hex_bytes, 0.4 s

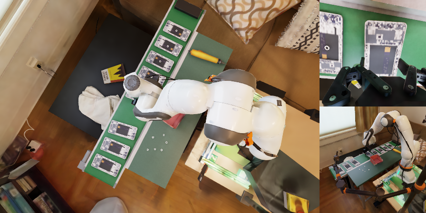R -114 1106 175, 1 100 0, -37 0 -93, 80. Camera 1407, 0 100 10, 100 0 0

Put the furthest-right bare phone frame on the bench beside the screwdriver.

9045BE7CD7FE7F781A8EE
